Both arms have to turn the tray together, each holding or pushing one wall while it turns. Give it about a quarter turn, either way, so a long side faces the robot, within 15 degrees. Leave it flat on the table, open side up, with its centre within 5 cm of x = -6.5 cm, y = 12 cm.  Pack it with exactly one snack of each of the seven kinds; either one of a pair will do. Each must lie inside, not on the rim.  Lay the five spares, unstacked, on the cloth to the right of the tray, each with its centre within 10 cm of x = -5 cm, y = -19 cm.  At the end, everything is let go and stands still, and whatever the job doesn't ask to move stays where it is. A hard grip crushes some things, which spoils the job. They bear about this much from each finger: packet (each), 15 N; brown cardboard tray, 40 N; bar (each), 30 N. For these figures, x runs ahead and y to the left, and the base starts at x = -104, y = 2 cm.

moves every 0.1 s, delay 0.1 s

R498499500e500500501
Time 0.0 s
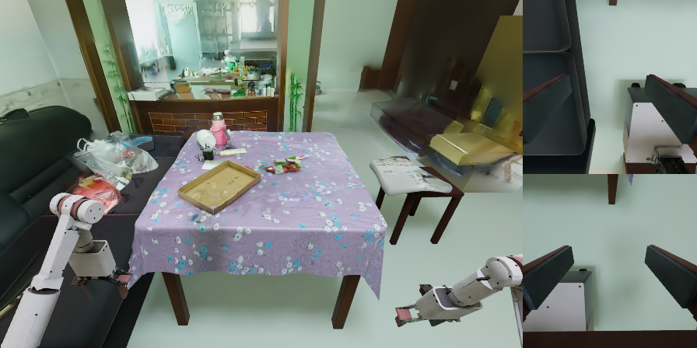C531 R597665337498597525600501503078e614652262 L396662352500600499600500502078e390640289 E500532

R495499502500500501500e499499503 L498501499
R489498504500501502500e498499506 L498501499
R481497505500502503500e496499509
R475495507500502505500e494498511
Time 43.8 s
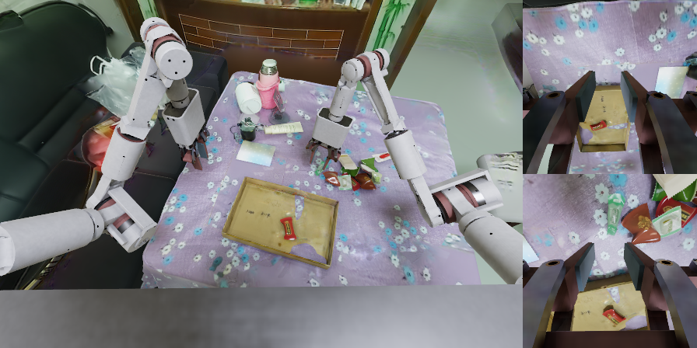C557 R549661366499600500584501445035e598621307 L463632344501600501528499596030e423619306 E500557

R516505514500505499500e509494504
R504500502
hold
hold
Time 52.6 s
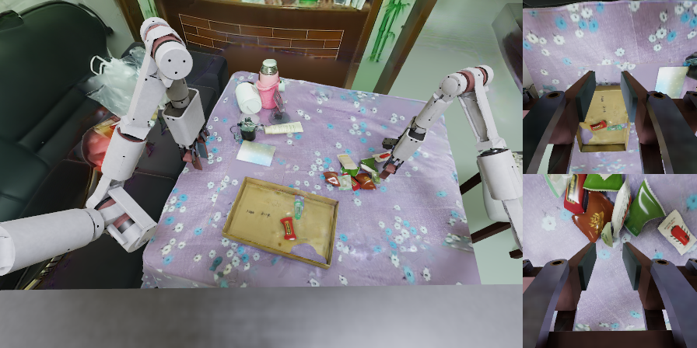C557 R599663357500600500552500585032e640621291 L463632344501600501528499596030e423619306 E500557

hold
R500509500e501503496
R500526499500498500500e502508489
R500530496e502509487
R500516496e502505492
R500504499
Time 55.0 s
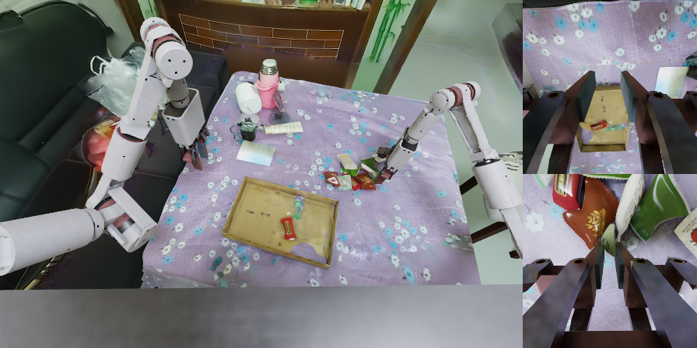C557 R599672356500600500551501586012e641623288 L463632344501600501528499596030e423619306 E500557

hold
R500487500
R500475500500500501506
R486465498
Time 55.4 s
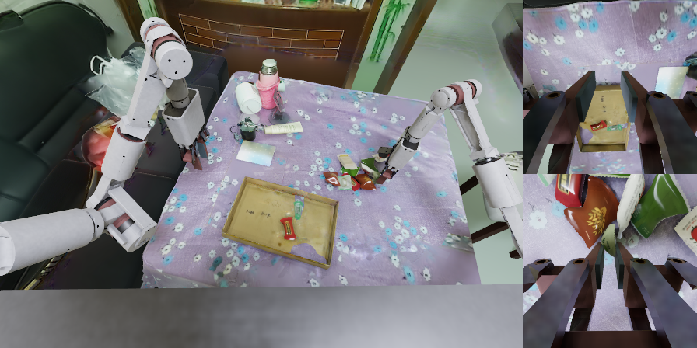C557 R599668356499600499551501586012e639622290 L463632344501600501528499596030e423619306 E500557

R472460494
R459463493
R454468491
R452469490
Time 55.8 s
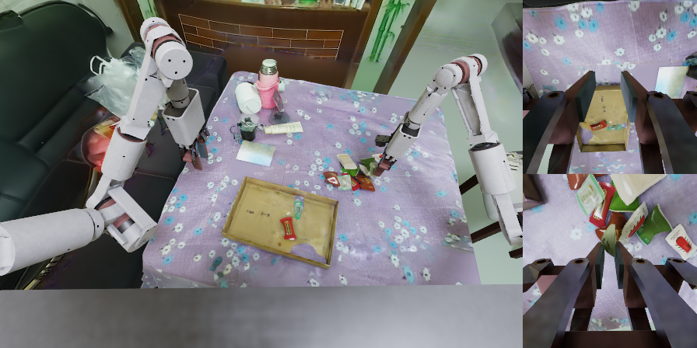C557 R585653352499600499552501586012e632619298 L463632344501600501528499596030e423619306 E500557

R452469491
R453469491
R453469490
R452469490e449494520
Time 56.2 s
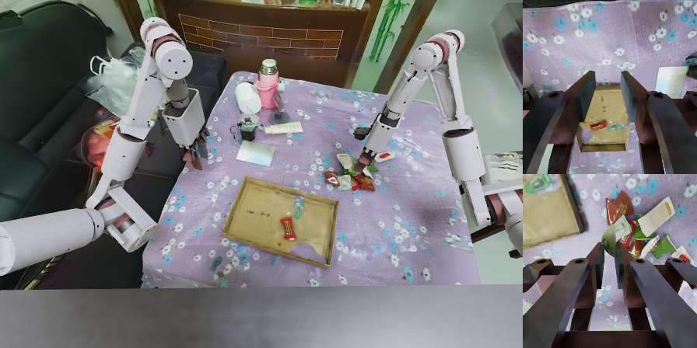C557 R566640347499600498552502586012e616617307 L463632344501600501528499596030e423619306 E500557

R452469490e445493518
R450469489
R452469490
R452469489
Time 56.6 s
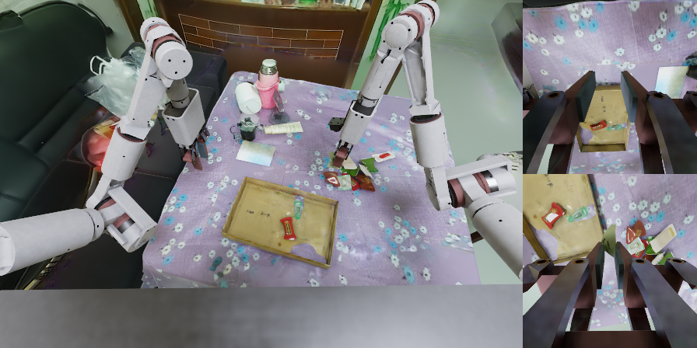C557 R549629343499600499551501586012e598613313 L463632344501600501528499596030e423619306 E500557

R452469489
R452469489
R453469489e446478504
R453468489e447477502
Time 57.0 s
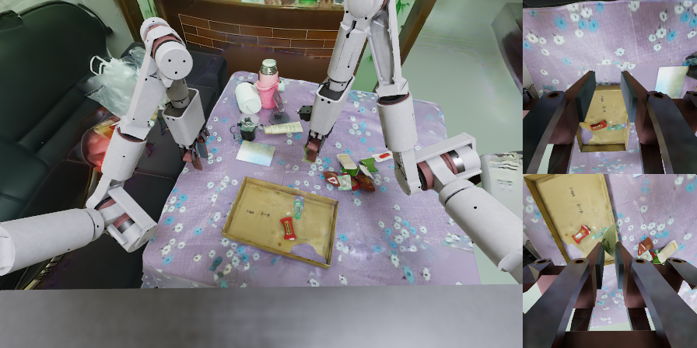C557 R528615338500600499552501586011e576604318 L463632344501600501528499596030e423619306 E500557

R451468488
R472481493
R492494497
hold
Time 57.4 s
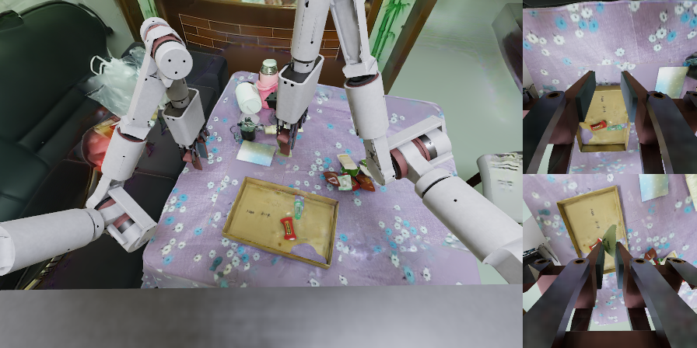C557 R515606335499600500550501586011e562597318 L462632344501600501528499596030e423619306 E500557

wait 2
R496508502e501504498
R488529506e503515493
R479555508500501499500e506528486
R474578507e508538480
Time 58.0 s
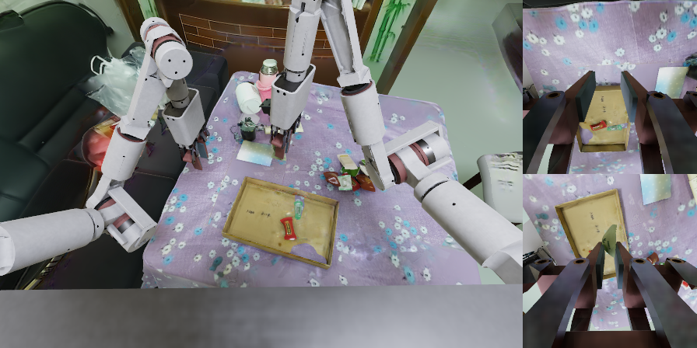C557 R511615337498600500551501586011e563601316 L463632344501600501528499596030e423619306 E500557

R473593502e510543474
R476598496e511543471
R482592490e510538471
R488575487e509530475
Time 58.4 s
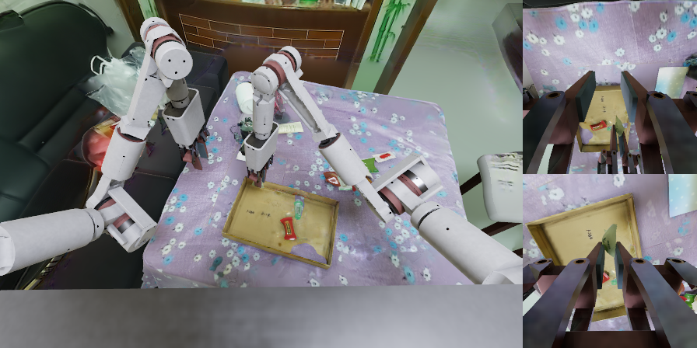C557 R499657337499600500552500586011e567618306 L463632344501600501528499596030e423619306 E500557

R494547489499499499500e506518484
R498519494e503507493
R500503499
hold
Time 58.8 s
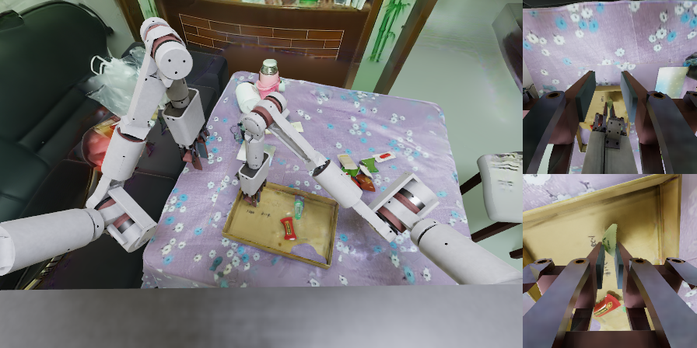C557 R497669334500600499551501586011e569624300 L463632344501600501528499596030e423619306 E500557

hold
hold
R500499500500500500529
R500498500500500500529
R500486500500500500521
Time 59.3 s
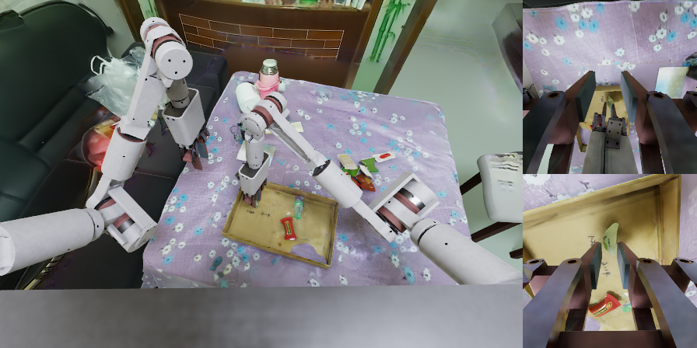C557 R497669334500600499551501586035e569624301 L463632344501600501528499596030e423619306 E500557

R500474500500500501505
R506463503501507501500
R512456505501515500500
R524461509500517500500
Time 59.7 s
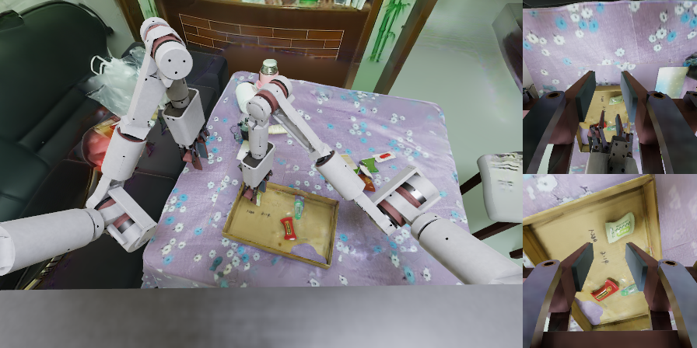C557 R501655335500600499560501580039e569621304 L463632344501600501528499596030e423619306 E500557

R534469513500516501500
R540472515500517501500
R541472514500517500500
R523484509501510500500
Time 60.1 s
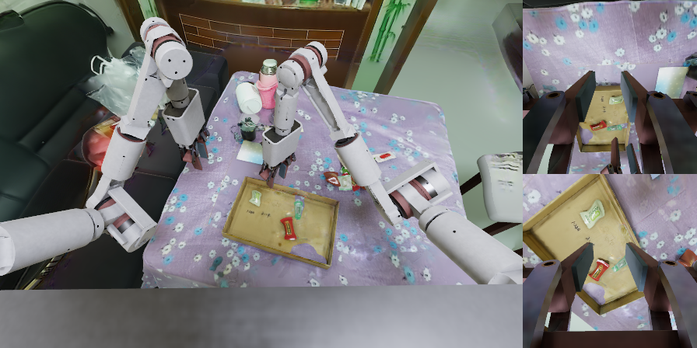C557 R514644339499600499576501565039e572618307 L463632344501600501528499596030e423619306 E500557

R506496503
hold
hold
hold
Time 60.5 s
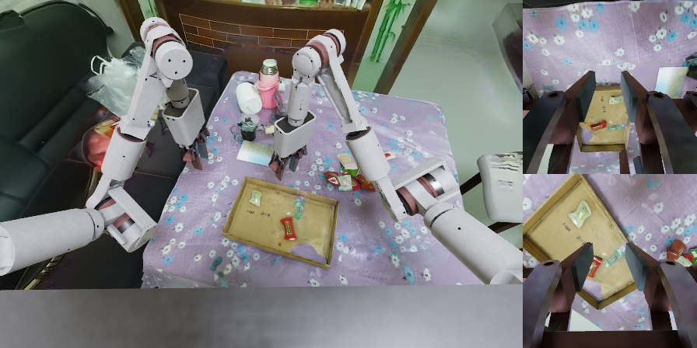C557 R518641342499600500580501560039e578618309 L463632344501600501528499596030e423619306 E500557

R508503505e507500501
R531514518499502500500e527504501
R561527533498504500500e552508499
R589535541498506500500e573510494
R610537540499507500500e584508487
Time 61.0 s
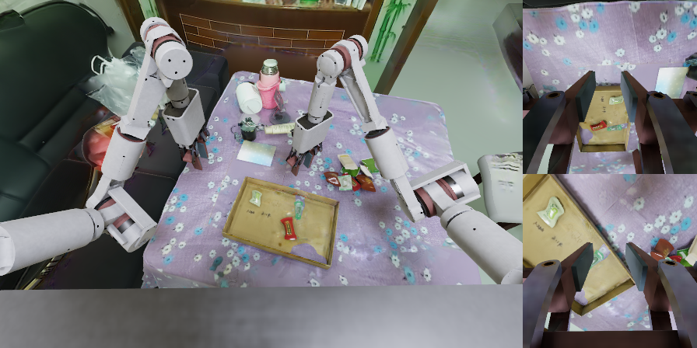C557 R540651354498600499582502558039e594620307 L462632344501600501528499596030e423619306 E500557

R620534534500507499500e586504480
R615527524500507499500e578499477
R596519514501506499500e562496478
R562510507501504499500e539496484
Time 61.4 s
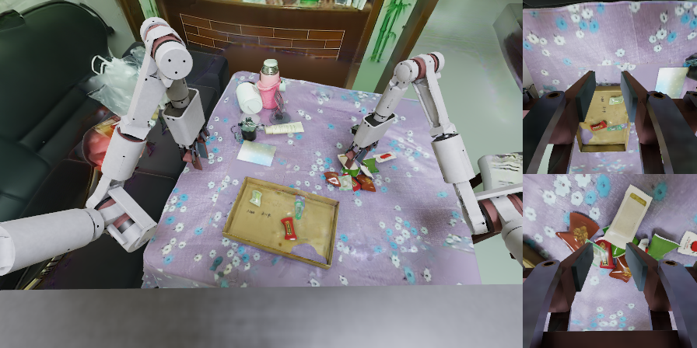C557 R585662366499600500586501551039e622621301 L463632344501600501528499596030e423619306 E500557

R526503502e515498494
R505500500
hold
hold
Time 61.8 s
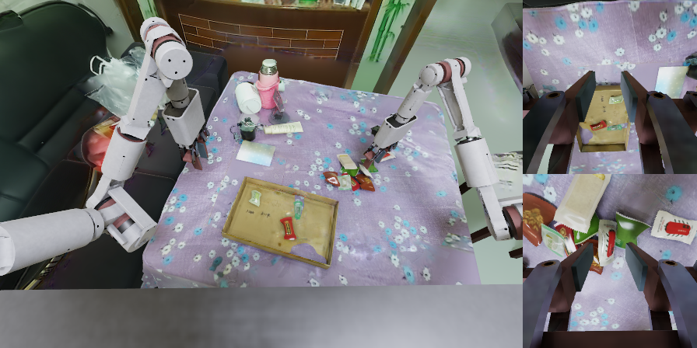C557 R591663366499600500587501549039e630621298 L463632344501600501528499596030e423619306 E500557

hold
R500509499500501500500e502501497
R501528497500503500500e508505490
R501532495499503499500e509506488
R503517495e505503494
R501503498
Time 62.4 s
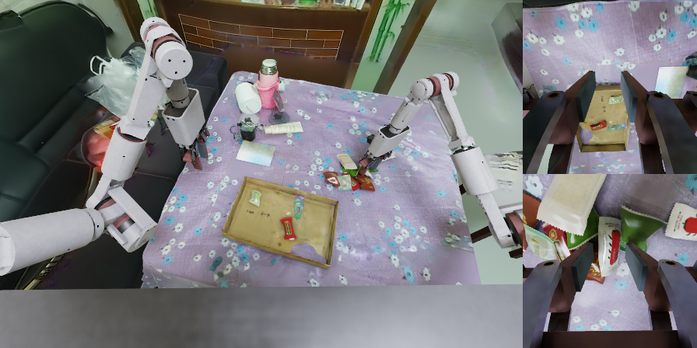C557 R591673365500600499588500547039e632622295 L463632344501600501528499596030e423619306 E500557

hold
hold
hold
R500500500500500500495
R500500500500500500495
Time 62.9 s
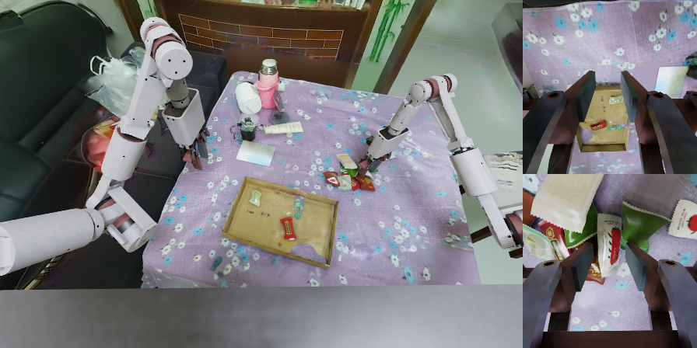C557 R591673365500600499588500547038e632622295 L463632344501600501528499596030e423619306 E500557

R500499500500500500495
R500499500500500500495
R500500500500500500495
R500500500500500500495
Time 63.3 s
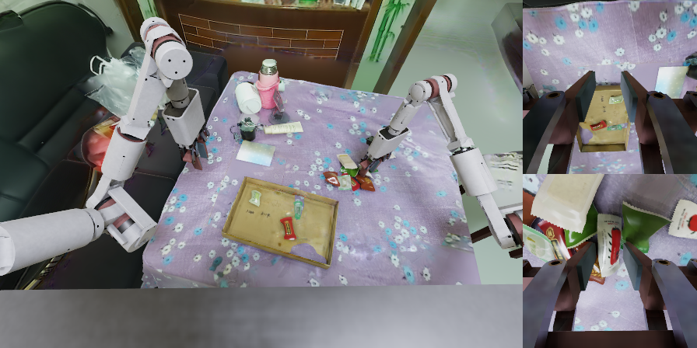C557 R591673365500600499588500547031e632622295 L463632344501600501528499596030e423619306 E500557

R500500500500500500495
R500499500500500500495
R500500500500500500495
R500500500501500500495
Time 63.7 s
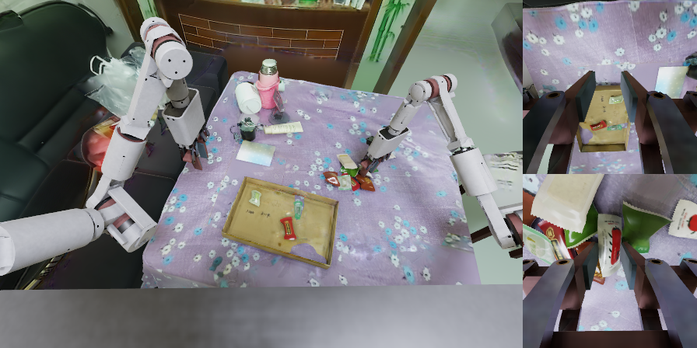C557 R591673365500600499588500547026e632622295 L463632344501600501528499596030e423619306 E500557

R500499500500500500495
R501500500500500500495
R500500501500500500495
R500500500500500500495
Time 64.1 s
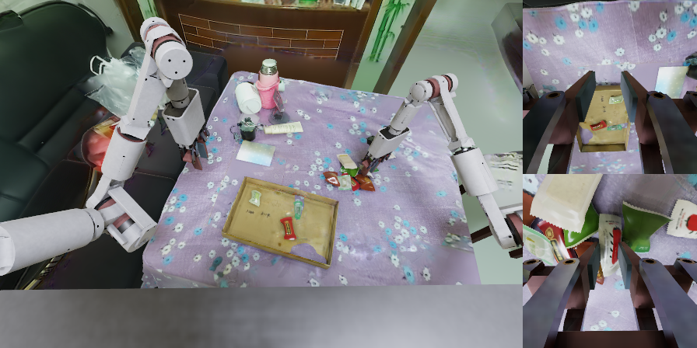C557 R591673365500600500589500546020e632622295 L463632344501600501528499596030e423619306 E500557

R500499500500500500495
R500500500500500500495
R500500500500500500495
R500499500500500500495
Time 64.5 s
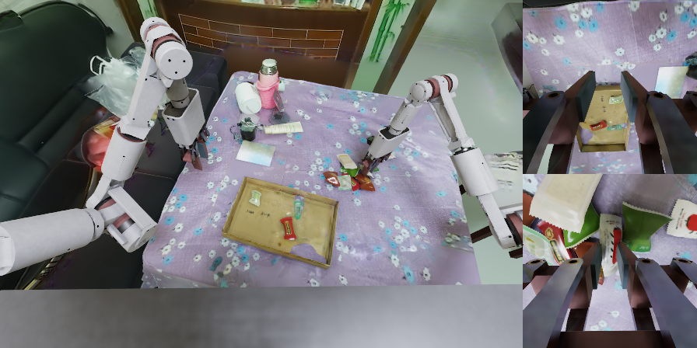C557 R591673365500600499589500546017e632622295 L463632344501600501528499596030e423619306 E500557

R500487500500500501506
R500475500
R488465492501504500500
R476459481501507500500
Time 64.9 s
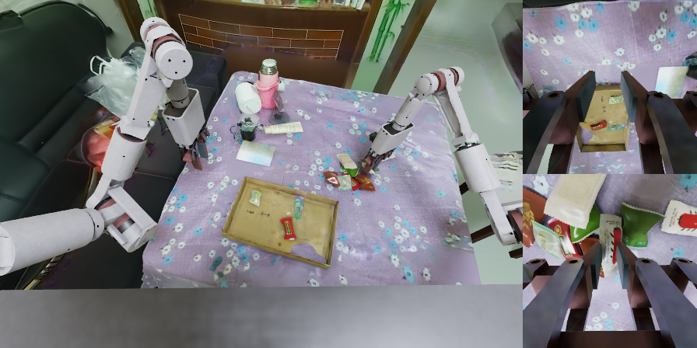C557 R590665363500600499590501543017e631621297 L463632344501600501528499596030e423619306 E500557

R467462475501507500500
R463467472501507500500
R461469471500507501500
R461469471500507501500
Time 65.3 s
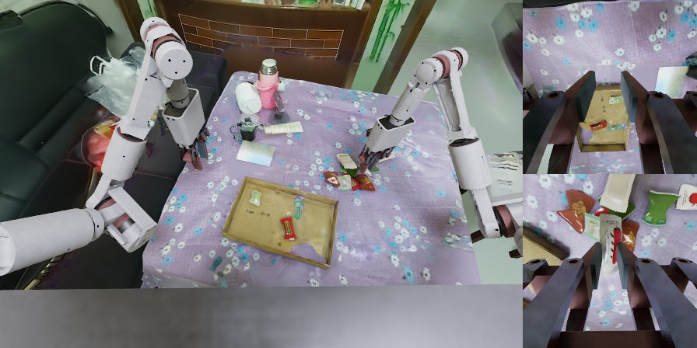C557 R576650350500600499595501532017e622621301 L463632344501600501528499596030e423619306 E500557

R461468470501507500500
R460468470501507500500e454503511
R460469470500507501500e450501510
R459469470500506502500
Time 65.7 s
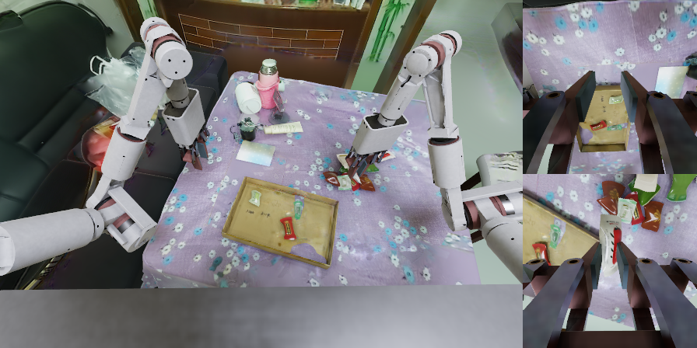C557 R562638339500600499598500522017e608622305 L463632344501600501528499596030e423619306 E500557

R461468470501506501500
R476481483501504500500e472493508 Le500499501
R491494496e497494505 Le500499501
Re509496504 Le501499501
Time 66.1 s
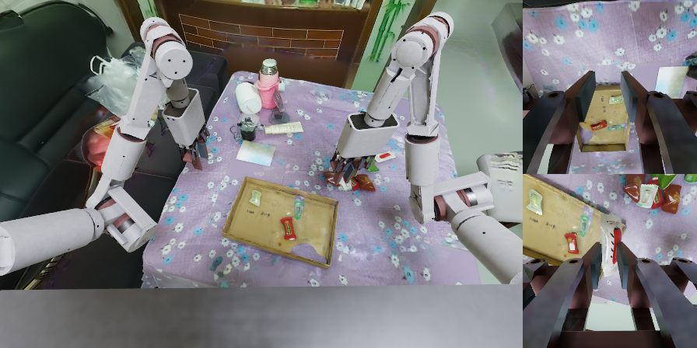C557 R550628329499600500599501515017e592620308 L463632344501600501528499596030e423619306 E500557

Re510496504 Le501499500
R485487487500503500500
R485487487500503500500
R491494496
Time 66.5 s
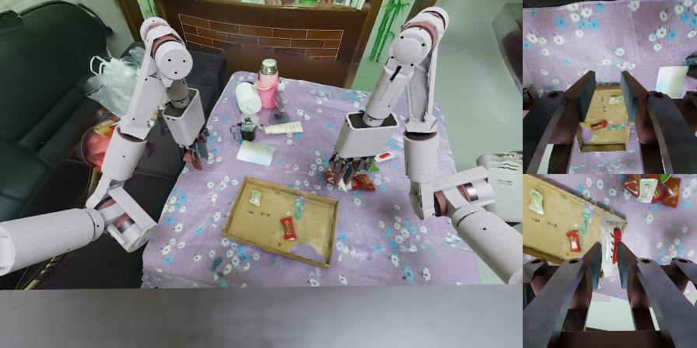C557 R546625326499600500599501512017e591618310 L463632344501600501528499596030e423619306 E500557

hold
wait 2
R498509501e505505496
R495534503499503501500e512519483
R493563502499505501500e520534466
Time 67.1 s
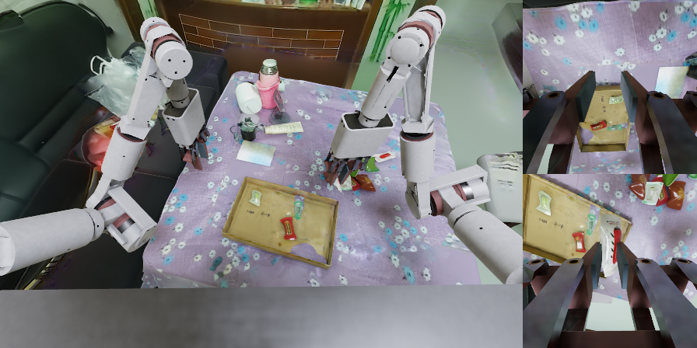C557 R545631328498600500599502510017e592622305 L463632344501600501528499596030e423619306 E500557

R495583497499504500500e525542453
R499588491499503499500e526540448
R503578486499502498500e523531453
R504551487e515519468
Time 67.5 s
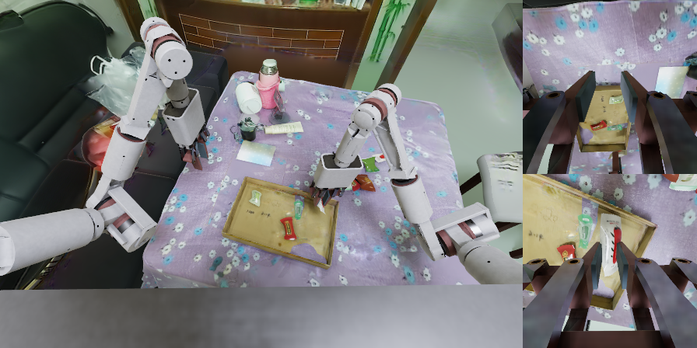C557 R543660327498600501600502506017e600635291 L463632344501600501528499596030e423619306 E500557

R503521492e506507487
R500504498
hold
hold
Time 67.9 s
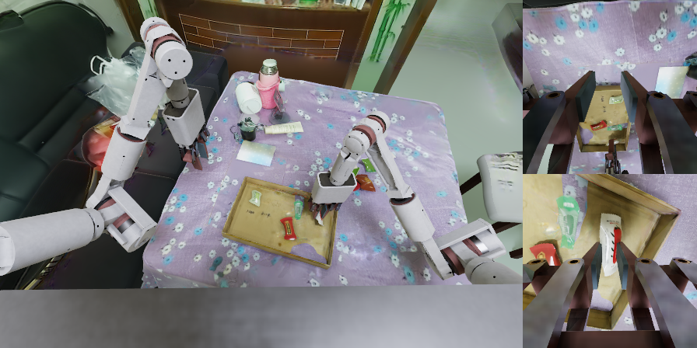C557 R544670324499600500600501505017e603639284 L463632344501600501528499596030e423619306 E500557

hold
R500499499500500500537
R500498499500500500537
R500486500500500500528
R500474500500500499509
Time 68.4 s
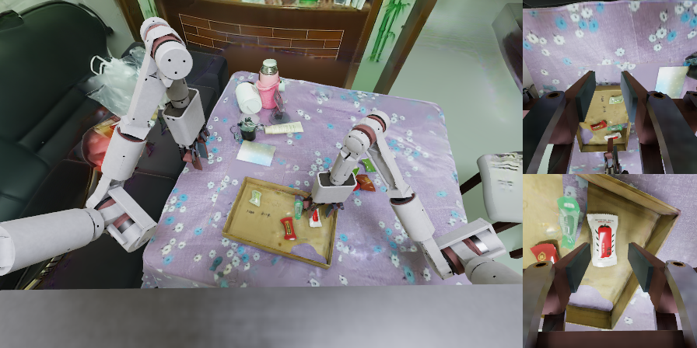C557 R545668324500600499600500505052e602638286 L463632344501600501528499596030e423619306 E500557

R502462507
R505456513
R513461525
R519469534
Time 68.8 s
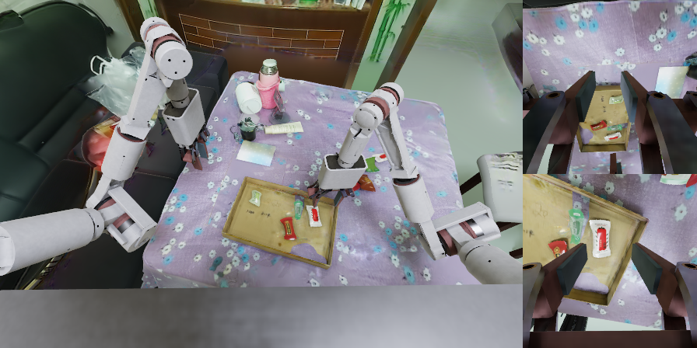C557 R546654328500600499600500506053e600632294 L463632344501600501528499596030e423619306 E500557

R523472537
R524471537
R514483521
R504494506
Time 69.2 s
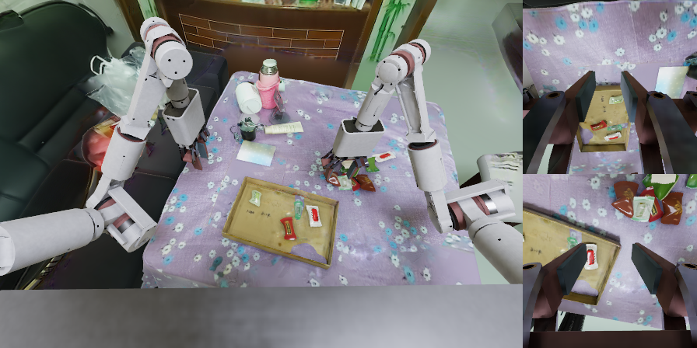C557 R555642343500600500600500505053e603623304 L463632344501600501528499596030e423619306 E500557

hold
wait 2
R502504508e502499501
R509515529499500501500e510496502
R521529552e518492504
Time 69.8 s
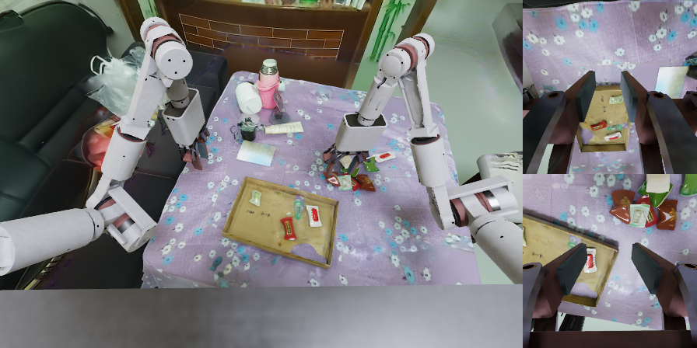C557 R556645348499600499600501506053e606621306 L463632344501600501528499596030e423619306 E500557

R536539565499501501500e523490504
R548543565e524489504
R551539553500502498500e521490503
R537525532e513493502
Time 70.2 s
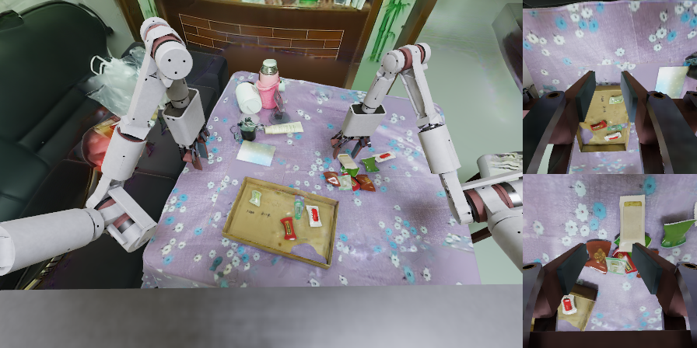C557 R573662374499600499600501505053e613619307 L463632344501600501528499596030e423619306 E500557

R516510511e505497500
R504502501
hold
hold
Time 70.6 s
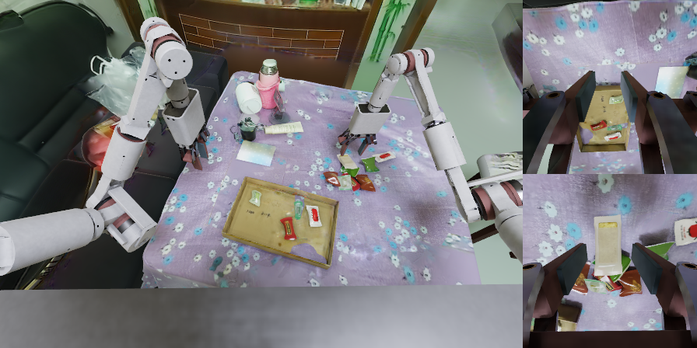C557 R577665377499600500600501505053e616618307 L463632344501600501528499596030e423619306 E500557

hold
R499511500e502502497
R498533500500501500500e507506492
R500538499e508507491
R502521497e505504494
R501505498
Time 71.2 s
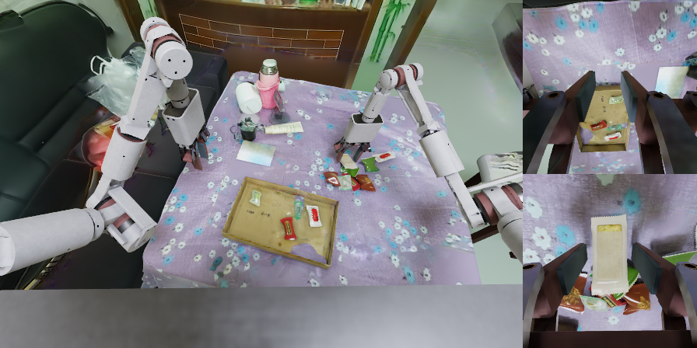C557 R576675377499600500600501504053e618619305 L463632344501600501528499596030e423619306 E500557

hold
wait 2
R500499500500501500495
R500499500500501500495
R500500500500500500495
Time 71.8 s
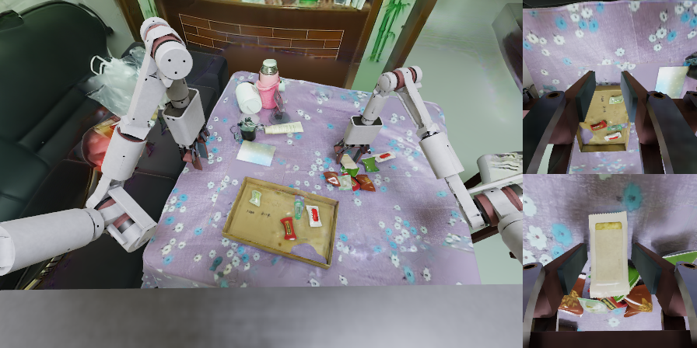C557 R576676377500600500600501503049e618620305 L463632344501600501528499596030e423619306 E500557

R500500500500500500495
R500499500500500500495
R500499500500500500495
R500500501500500500495
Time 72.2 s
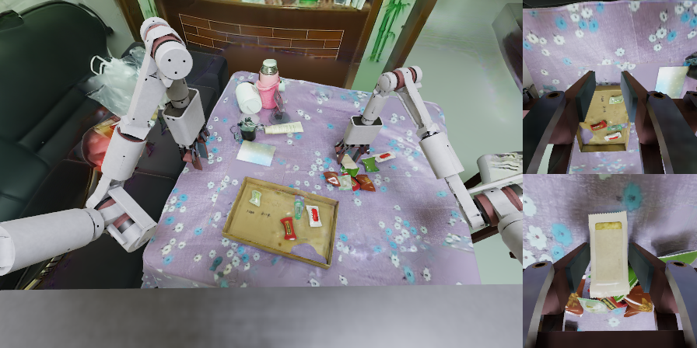C557 R576676377500600500600501503044e618620305 L463632344501600501528499596030e423619306 E500557

R500500500500500500495
R500499500500500500495
R500500500500500500495
R500500500500500500495
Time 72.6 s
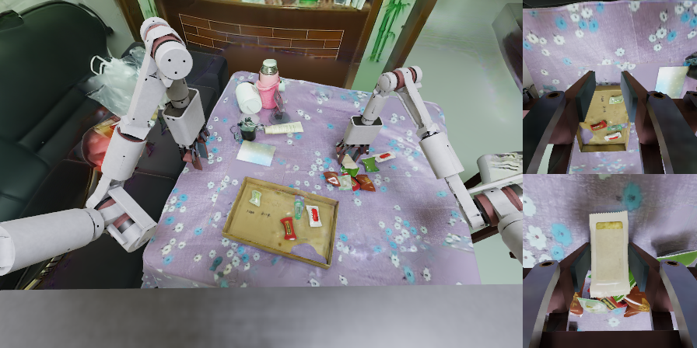C557 R576676377500600499600501503039e618620305 L463632344501600501528499596030e423619306 E500557

R500500500500500500495
R500499500500500500508
R500487500500500500506
R500475500
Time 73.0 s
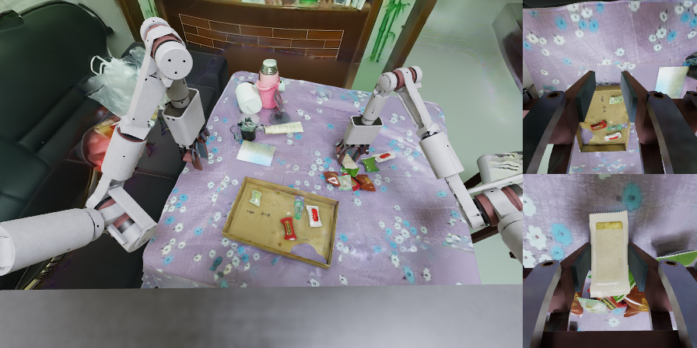C557 R577675376500600499600500504039e618619305 L463632344501600501528499596030e423619306 E500557

R489466493501496500500
R478461484501492500500
R470464478500491500500
R464469474500491500500e477503504
